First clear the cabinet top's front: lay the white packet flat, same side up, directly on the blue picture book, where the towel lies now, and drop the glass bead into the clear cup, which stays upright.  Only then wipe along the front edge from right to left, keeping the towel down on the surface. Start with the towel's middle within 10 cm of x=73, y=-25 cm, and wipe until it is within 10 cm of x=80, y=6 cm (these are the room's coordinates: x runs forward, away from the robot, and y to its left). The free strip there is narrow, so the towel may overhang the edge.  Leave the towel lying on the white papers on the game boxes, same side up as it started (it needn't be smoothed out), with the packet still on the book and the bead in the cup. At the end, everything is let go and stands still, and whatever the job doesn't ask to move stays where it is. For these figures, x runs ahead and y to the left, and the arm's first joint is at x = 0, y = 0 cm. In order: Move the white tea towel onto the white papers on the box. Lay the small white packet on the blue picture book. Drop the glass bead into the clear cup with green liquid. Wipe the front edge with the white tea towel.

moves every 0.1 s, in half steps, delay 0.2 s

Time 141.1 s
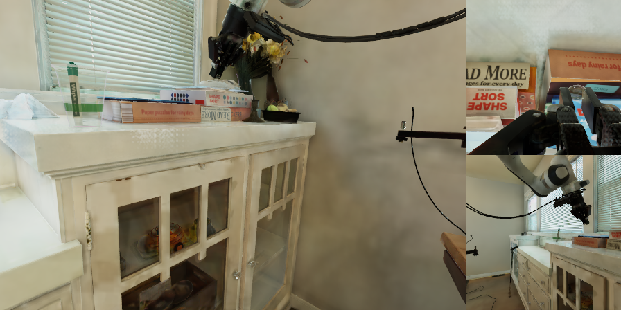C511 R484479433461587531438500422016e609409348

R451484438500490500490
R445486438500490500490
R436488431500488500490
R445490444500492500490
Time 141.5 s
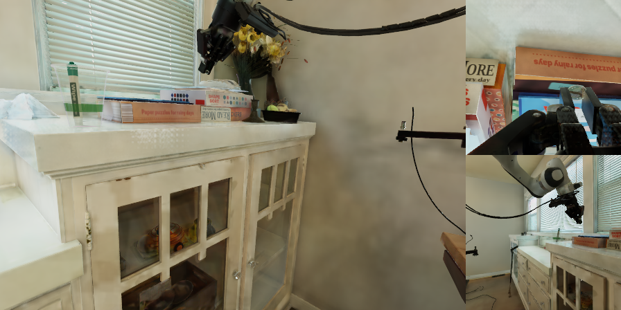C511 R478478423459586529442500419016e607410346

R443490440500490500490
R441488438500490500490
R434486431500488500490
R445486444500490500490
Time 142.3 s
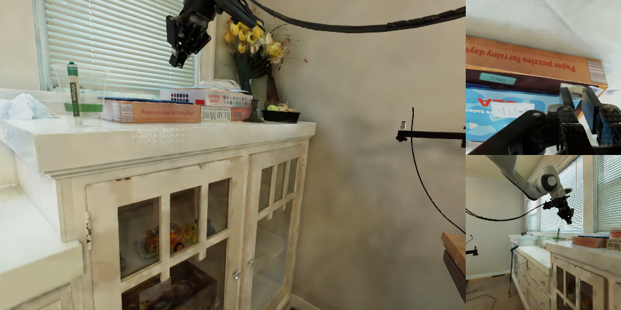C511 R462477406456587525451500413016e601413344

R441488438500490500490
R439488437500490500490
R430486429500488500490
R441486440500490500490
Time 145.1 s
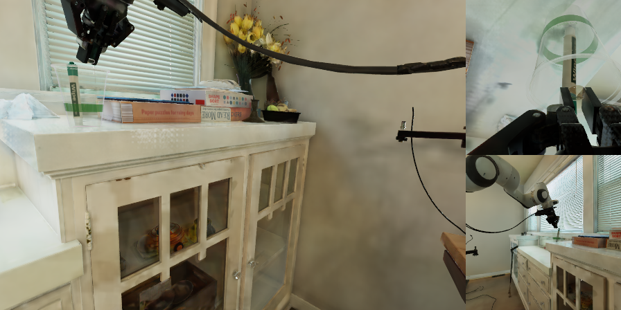C511 R430482371454587517465499406016e579433339

hold
hold
hold
hold
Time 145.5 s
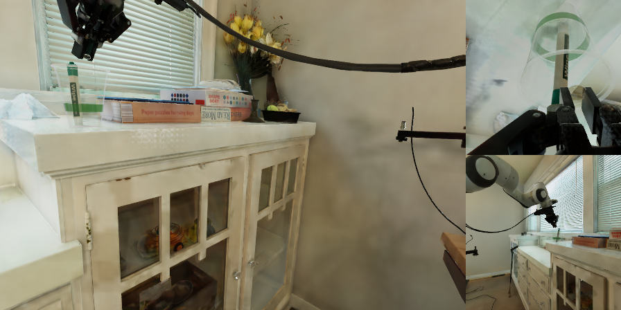C511 R430481369454587517465500406016e579433338

hold
hold
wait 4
R500498498498500502523
R500498498498500502523
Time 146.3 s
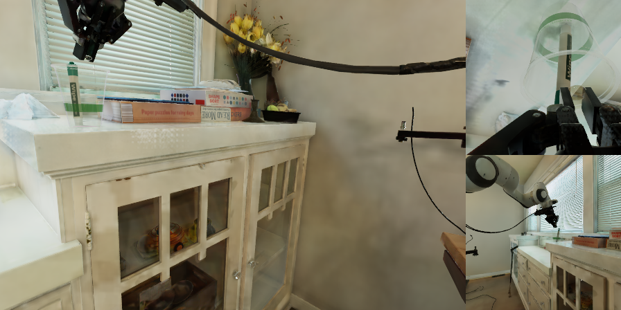C511 R430482370454587518465500406016e579433339

R500498498498500502523
R500498498498500502515
R500498498500500502506
hold
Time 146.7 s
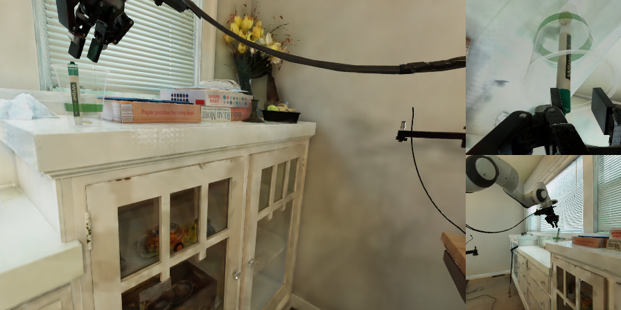C511 R430482370454587517465500406036e579433339

hold
hold
R504502500
R504502500
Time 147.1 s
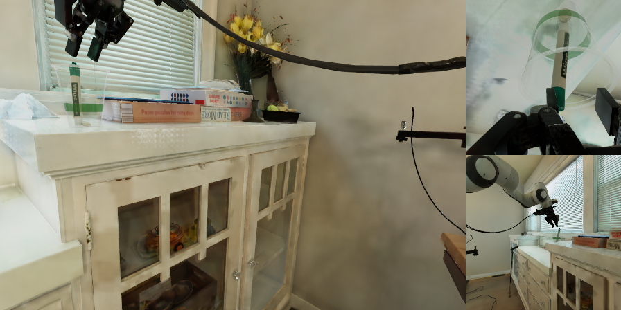C511 R429481370453587517465500406039e579433339

R504502500
R504502500
R504500500
R504498500
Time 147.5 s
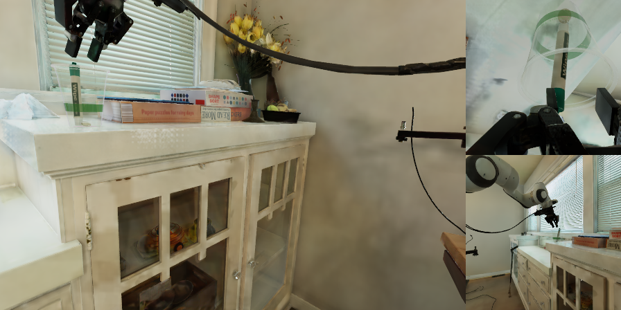C511 R429481370453587517465499406039e579433339

R504496500
R504496500
hold
hold
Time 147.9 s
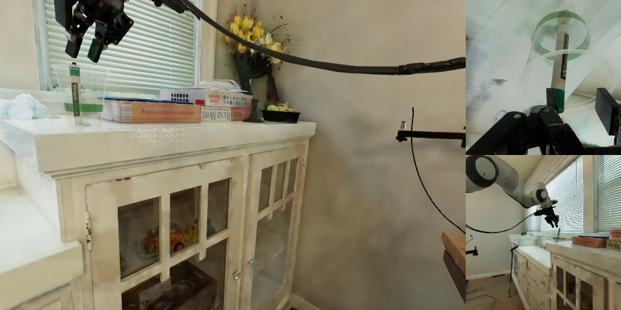C511 R429481370453587517465499406039e579433338

hold
hold
hold
hold
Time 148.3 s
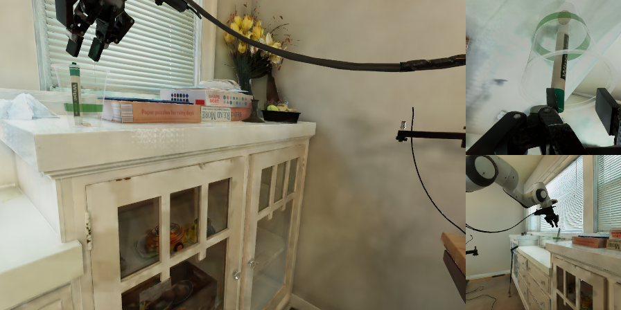C511 R430481369453587517465500406039e579432339

hold
R509492535500502500500e505498512
R540472627502512504500e525480536
R592444753503524508500e556458568
R586450728503522508500e553460562
R646432797503528510500e582440574
R612454692500516506500e564454547
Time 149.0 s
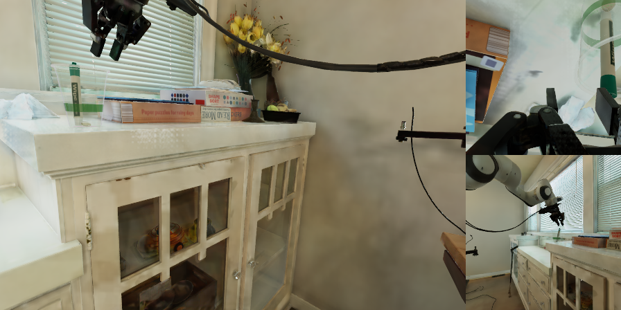C511 R435477389453585523457501410039e582430343

R675438753503524510500e590438553
R630458668501516508500e569454533
R701442731505526510500e595442537
R649460655503516508500e572456522
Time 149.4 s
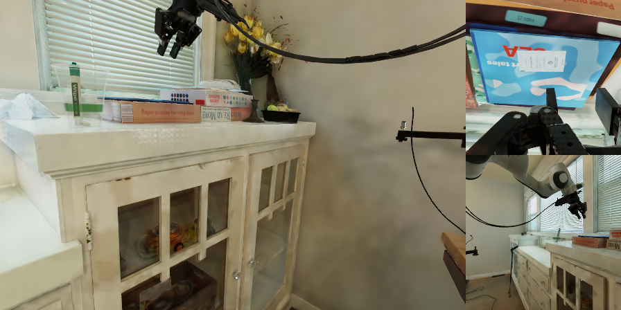C511 R456468430453582533443501418039e592423353

R702448689505522508500e590450521
R717446679507524509500e591452513
R662460625505516508500e569462507
R625470582504510504500e554470500
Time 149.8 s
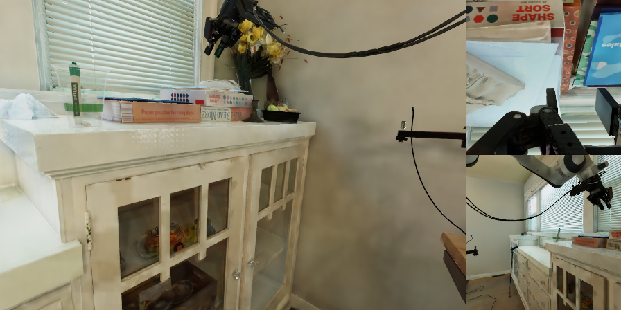C511 R484460462456579543431500428039e604417358

R554488524e528482496
R510496497500494502500
R491502489500492502500
R487502491500492502500
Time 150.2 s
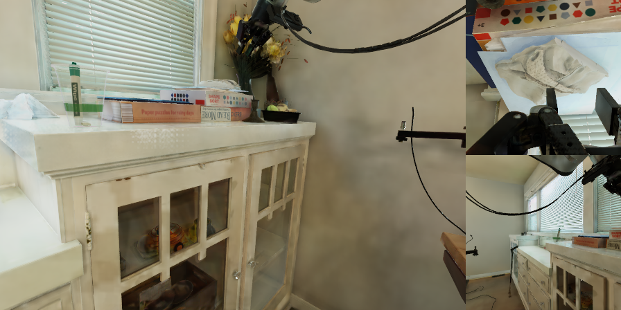C511 R505455478459577549424501435039e612412359

R487500491500492502500
R487498493500492502500
R490496495500492502500
R494496496
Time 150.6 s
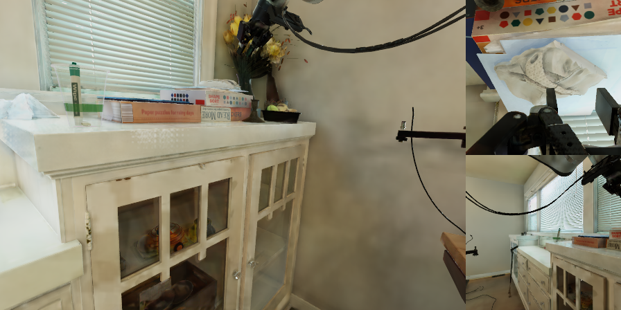C511 R505455477458577548425500434039e613412358

hold
hold
R502500504
hold
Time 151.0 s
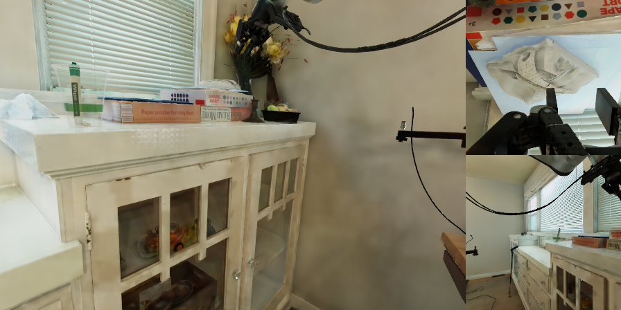C511 R504455476456577547427500432039e613412358

hold
hold
hold
R479508518504502500500
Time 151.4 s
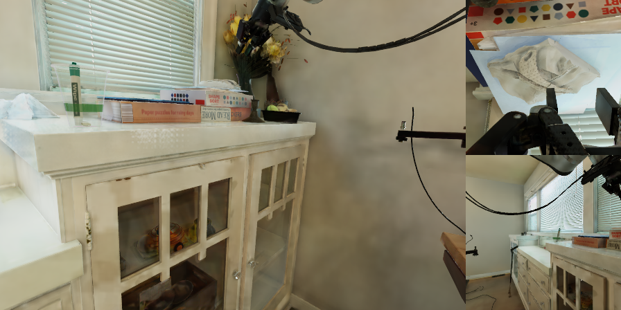C511 R504455477456577547427500432039e613412359

R463516533510504501500
R442526553516506501500
R425534568520506500500
R427530568518508501500
R422530574520510500500
R420526579522510500500
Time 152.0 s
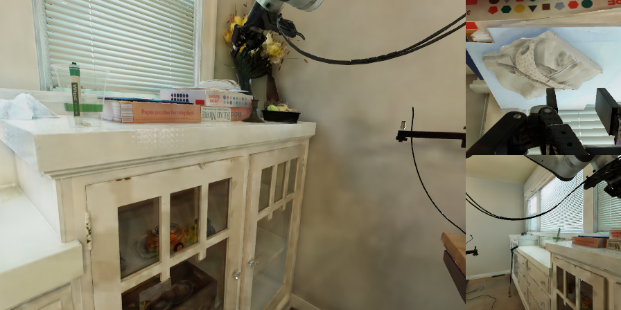C511 R499458480455574551427502432039e609415361

R427518570522510500500
R422522572524510500500
R421524570524510502500
R433518560520508500500
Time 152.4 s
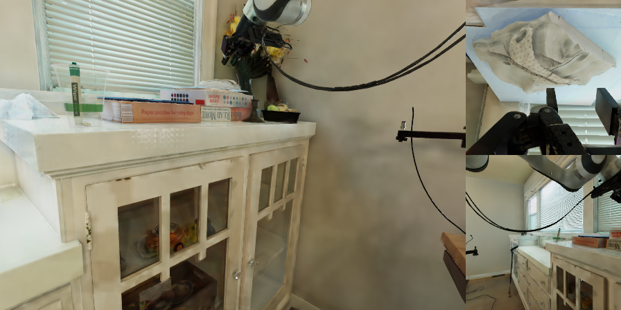C511 R491463488456570557425507434039e602424367

R440524551516508501500
R447526542514506501500
R459518533512506499500
R464522527512506499500
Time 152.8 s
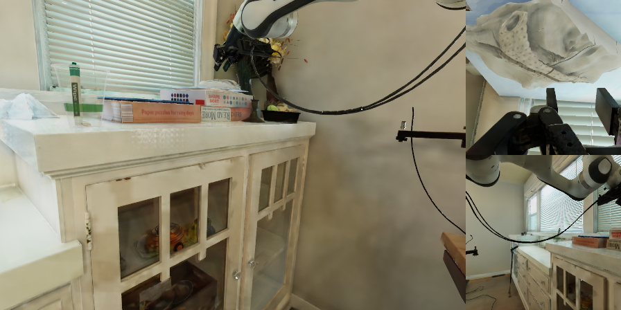C511 R485467495456566561424510436039e595434372

R470522522510506501500
R473522518510506501500
R475518516510504501500
R477516512510504499500
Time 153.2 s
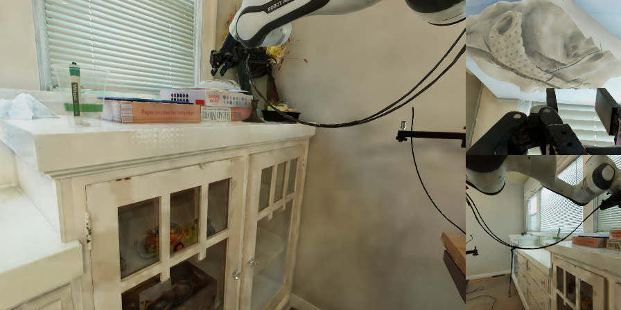C511 R482471498456564563424510436039e593441374

R479516510508504499500
R481514510508504499500
R483514507508504499500
R485516507506504498500
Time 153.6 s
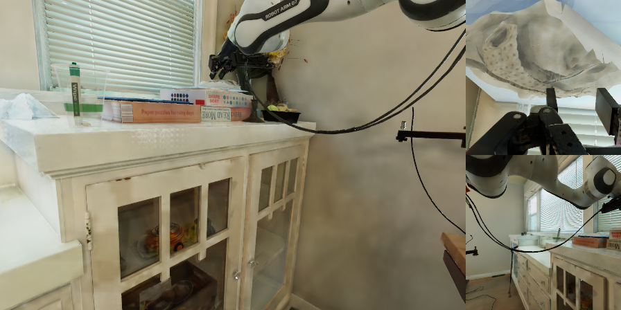C511 R481474499456564563424511436039e592443375

R484514505506504498500
R484508505506504498500
R486506505506506500500
R486506505506506500462
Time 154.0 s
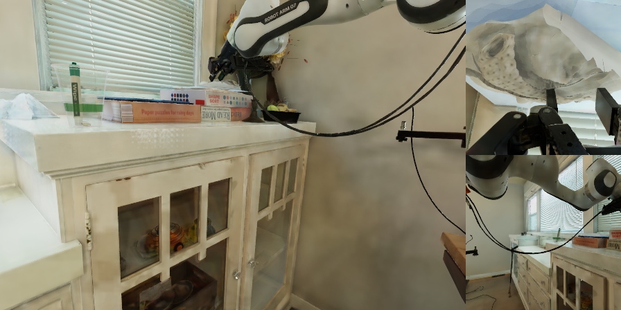C511 R480476500456563563424511436039e592444375

R486506505506504498462
R486506505506504498465
R488506505506504498473
R490506503504504498482
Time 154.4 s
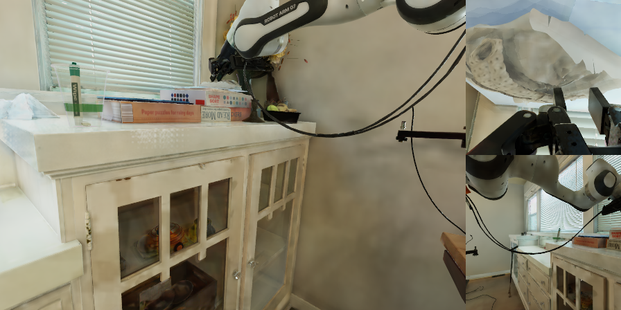C511 R480476500456563564423511437023e591445376

R496510502502502498491
R498508500500500498491
R500506500498500498491
R502506498
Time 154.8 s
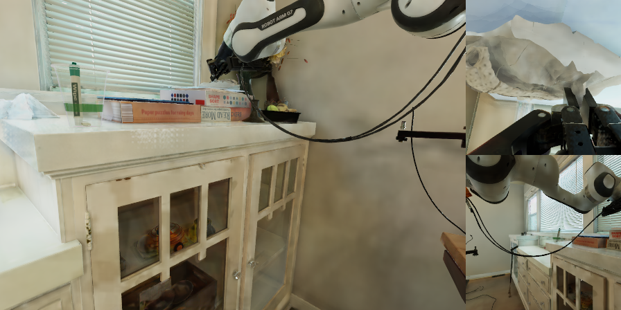C511 R478476500457561567423513438010e590447376

R504506498
R504504498
R504504498
R504504498
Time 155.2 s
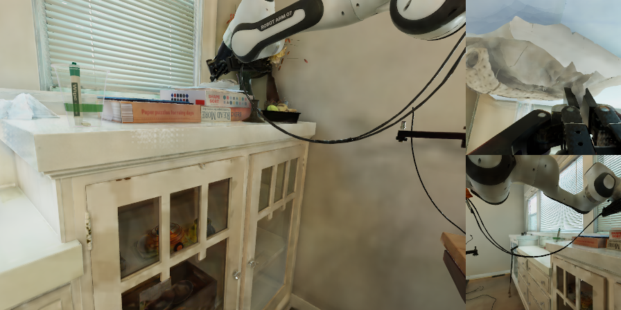C511 R478476501458561567423514438010e590448376

R504504498
R502504498
R502504498
R502504498
R502504498
R502504498
R502504498
R502502498
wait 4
R506472496
R511444491
R517398485500500502491
R521354480504498504491
R528324472504498504491
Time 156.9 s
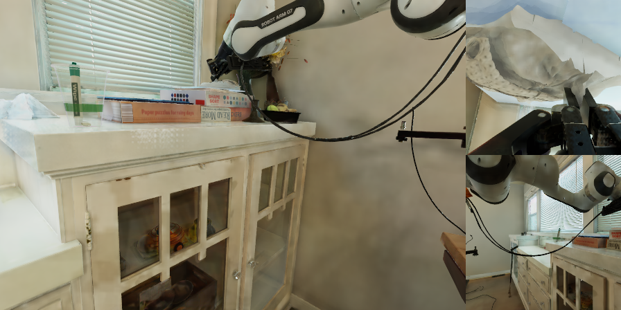C511 R479475500459563566422513439010e590447376

R522354474504496504491
R527354466502496502491
R534386453498502502491
R545406438496510504491
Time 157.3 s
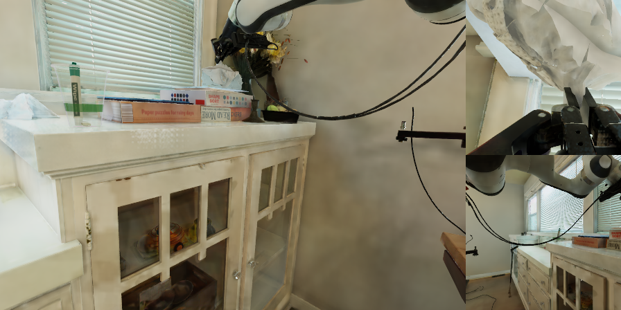C511 R483457498460563566421513440010e593439373

R543428436496512504491
R552454426494520504491
R564474421492526505491
R574486416490530505491
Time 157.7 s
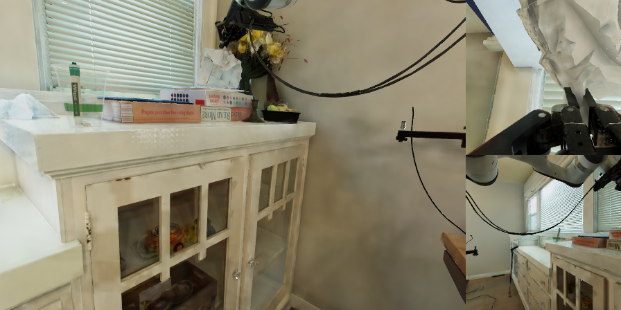C511 R487448491462565565419511442010e596430368

R565486433494524506491
R569488430494524506491
R573494428494524506491
R578500420493528509491
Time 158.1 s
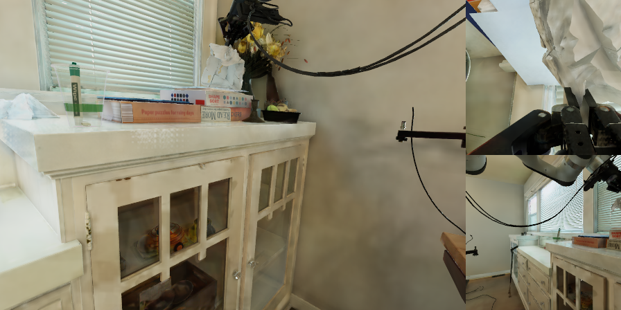C511 R493449482470569566413508452010e600420359

R565494429495522508491
R564494427493522509491
R566496425493522509491
R564498427495524510491
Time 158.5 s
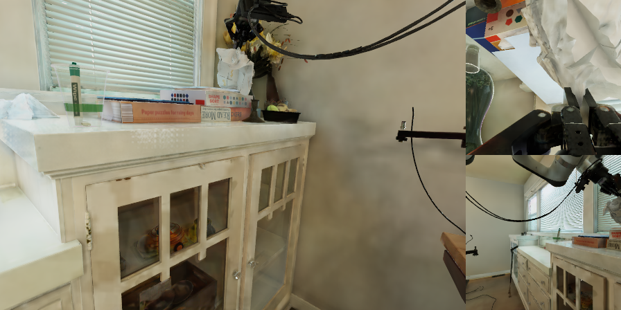C511 R500453472478572565407506463010e605413352

R550490444497516510491
R535498455499512510491
R525504466501508508491
R518508474503506508491
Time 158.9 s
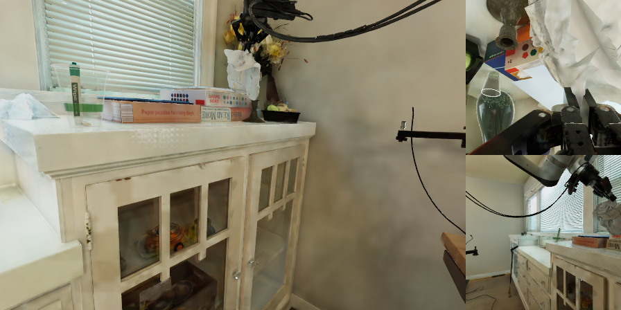C511 R507457463485576564404503473010e611408347

R512506477505504508491
R507500483505502510491
R501492488507500509491
R500486494507498511491
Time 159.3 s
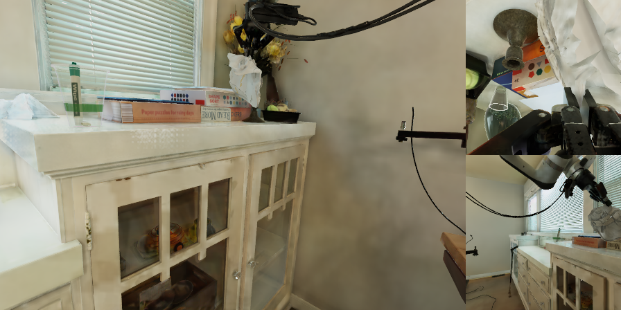C511 R510462459488577563403504476010e612407345

R496482496507498511491
R494482496507498511491
R494482496509498511491
R492478499509498511491
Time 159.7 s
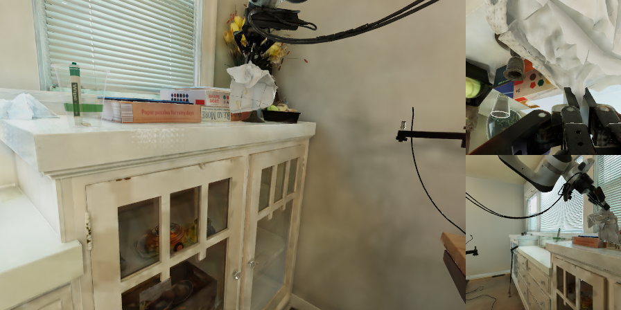C511 R510466458489577562403504477010e613407345

R492474501509496511491
R492468503507496513491
R494466504507496513491
R494464504507498511491
